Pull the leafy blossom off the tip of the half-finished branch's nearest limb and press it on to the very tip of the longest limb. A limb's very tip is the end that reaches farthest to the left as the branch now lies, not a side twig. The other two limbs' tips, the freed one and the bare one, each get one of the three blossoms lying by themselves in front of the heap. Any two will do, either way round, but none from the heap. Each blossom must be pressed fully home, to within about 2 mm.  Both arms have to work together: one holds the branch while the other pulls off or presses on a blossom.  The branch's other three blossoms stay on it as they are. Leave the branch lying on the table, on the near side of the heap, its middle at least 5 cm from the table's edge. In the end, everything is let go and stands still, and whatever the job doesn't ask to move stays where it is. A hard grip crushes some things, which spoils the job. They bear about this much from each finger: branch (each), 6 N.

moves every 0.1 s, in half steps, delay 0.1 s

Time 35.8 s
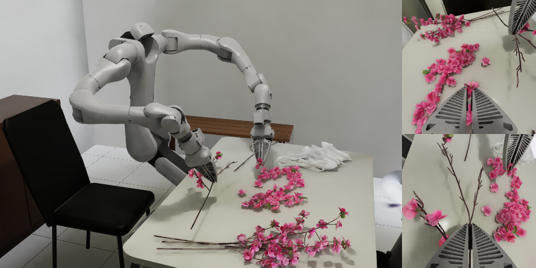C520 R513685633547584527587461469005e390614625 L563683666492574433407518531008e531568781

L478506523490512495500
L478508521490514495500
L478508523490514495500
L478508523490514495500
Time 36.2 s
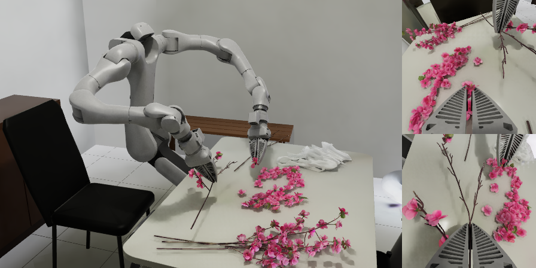C520 R513685633547584527587461469005e390614625 L559684670488570429411525539008e531570787

L486506515495508498500
L488506515495506498500
L485504516492510496500
L481506519492512496500
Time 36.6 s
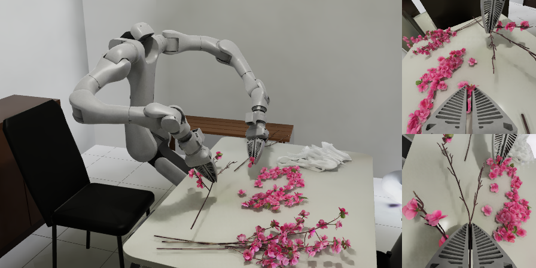C520 R513685633547584527587461469005e390614625 L556684673485566427415529544008e531573790

L483508519492510496500
L485508516494508496500e497522520
L490506512495506498500
L486504509496506499500
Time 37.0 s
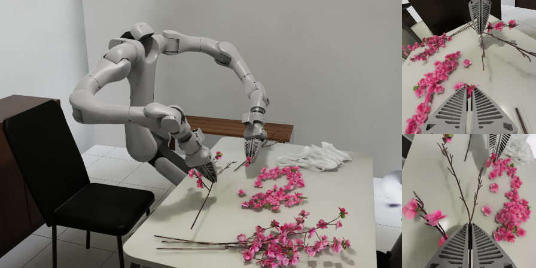C520 R513685633547584527587461469005e390614625 L553685676482563425419534548008e531576793

L487504511496506499500
L488502508495506498500
L490502508497506497500
L491502505497506497500
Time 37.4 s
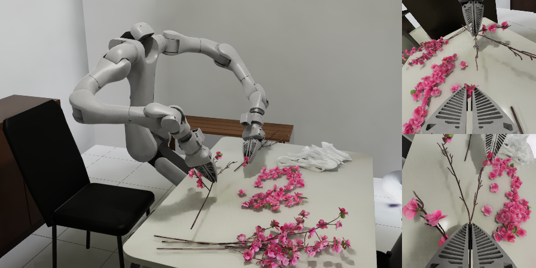C520 R513685633547584527587461469005e390614625 L550685678479561424422537551008e531578794

L491502505495504498500
L489502506496504499500
L492502507
L493502505499504498500
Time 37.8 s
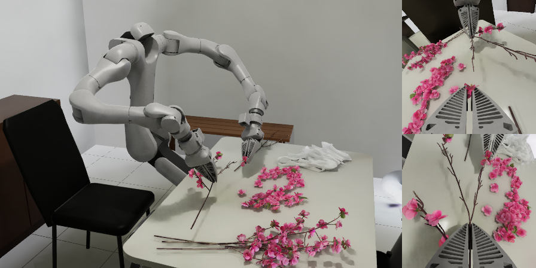C520 R513685633547584527587461469005e390614625 L549685679478559423424539552008e530579795

L491502503497504499500
L488500502497504499500
L487502500497504499500
L489500500497504499500
